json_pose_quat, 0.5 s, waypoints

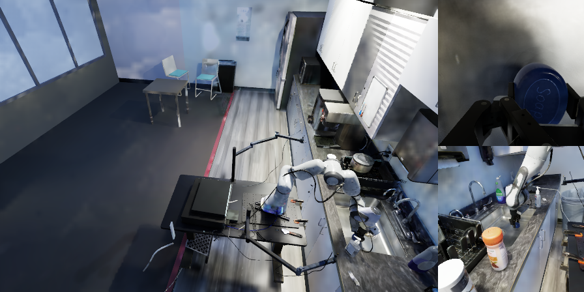R 586 -183 -106, -1 -1 -100, 20 98 -1, 55. Camera -367 -1227 1500, -9 79 -61, 99 12 0
{"arm": {"position": [0.586, -0.183, -0.106], "rotation": [0.007, -0.099, -0.995, 0.005], "gripper": 0.055}}

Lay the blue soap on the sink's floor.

{"arm": {"position": [0.597, -0.193, -0.130], "rotation": [0.003, -0.088, -0.996, -0.001], "gripper": 0.015}}
